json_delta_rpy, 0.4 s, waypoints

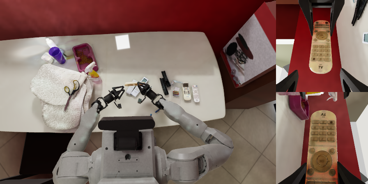R 500 -57 204, 68 73 0, 0 0 100, 44. L 464 57 208, 57 -82 0, 0 0 -100, 63. Camera 79 -27 1302, 31 -2 -95, -2 -100 1

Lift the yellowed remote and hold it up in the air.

{"right": {"grip": 0.00}, "left": {"position": {"x": 29.7, "y": -39.1, "z": -1.0}, "rotation": {"roll": 0.0, "pitch": 0.1, "yaw": 0.6}, "grip": 0.69}}
